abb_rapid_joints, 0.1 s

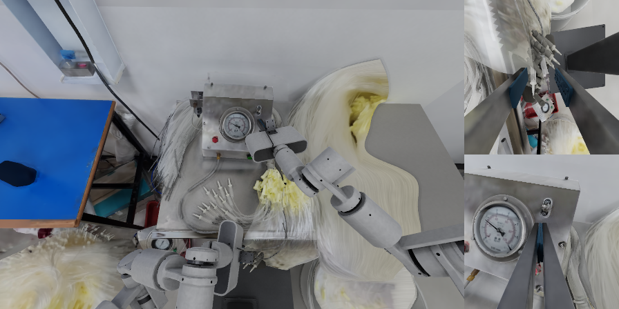R joints -10 95 28 -53 23 56 44, 737 -49 167, 86 22 -46, 25 -97 1, 0. L joints -134 -109 155 -102 -45 115 4, 315 18 24, -3 -26 -97, -99 14 0, 40. Torso joints 85. Base. Camera 343 42 715, 44 1 -90, 2 -100 0
T_ROB_R: MoveAbsJ [-10.4,94.6,28.2,-53.2,23.2,56.3,43.9], vmax, fine, tool0;
T_ROB_R: g_MoveTo 0.0;
T_ROB_L: MoveAbsJ [-134.1,-109.2,154.8,-102.0,-44.8,114.7,4.4], vmax, fine, tool0;
T_ROB_L: g_MoveTo 39.5;
Set_torso [85.1];
Set_base [0.0,0.0,0.0];

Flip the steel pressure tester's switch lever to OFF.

T_ROB_R: MoveAbsJ [-10.4,94.7,28.5,-52.0,23.3,55.6,43.2], vmax, fine, tool0;
T_ROB_L: g_MoveTo 40.1;
